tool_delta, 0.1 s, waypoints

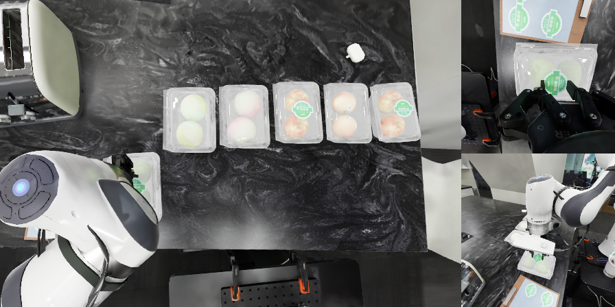R -166 606 -7, 2 100 -2, -7 2 100, 48. Camera 700, 11 99 13, 99 -11 0

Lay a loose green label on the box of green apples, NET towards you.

R505500493499502502460
